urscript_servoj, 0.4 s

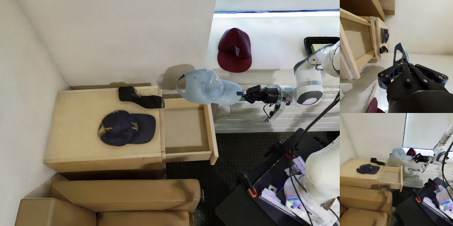R joints -44 34 -2 -137 87 87 -84, 462 -85 185, 66 75 1, -1 -1 100, 2. Camera 189 547 1196, 35 -29 -89, -64 -77 0
servoj([-0.7671, 0.5891, -0.0327, -2.3896, 1.5132, 1.5245, -1.4601])
rq_move(250)

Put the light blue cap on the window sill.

servoj([-0.8364, 0.5437, -0.1027, -2.3798, 1.4624, 1.4805, -1.4016])
rq_move(255)
